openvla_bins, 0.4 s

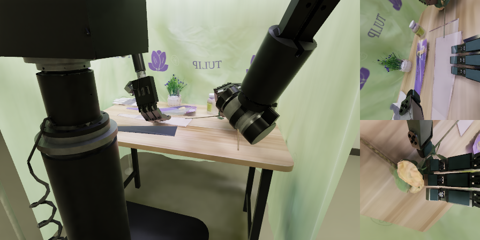R 224 -25 973, 22 93 30, -29 36 -89, 9, tips -111 -72 125, -88 -85 116, -63 -101 117, -43 -121 111. L -150 -96 1036, 28 -10 96, 74 66 -15, 114, tips -111 41 144, -161 174 130, -134 194 129, -109 215 122. Camera 408, 0 -92 -38

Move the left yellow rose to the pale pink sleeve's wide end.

110 128 134 128 128 127 17 128 128 128 128 128 128 128 128 128 128 128 128 128 128 128 128 128 128 255 128 128 128 128 128 128 128 128 128 128 128 128
